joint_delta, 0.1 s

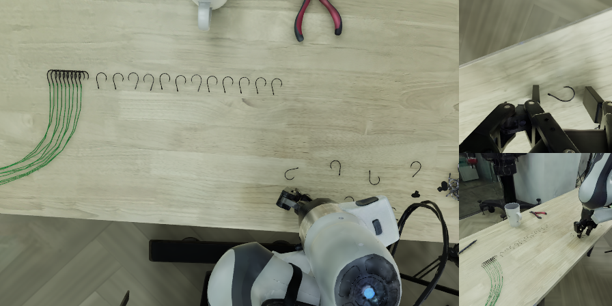R joints -11 35 -4 -137 16 172 -5, 447 -142 11, 0 0 -100, 42 91 0, 51. Camera 645 -10 751, -15 2 -99, 1 -100 -2

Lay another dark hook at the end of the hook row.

R501497500497500500500459
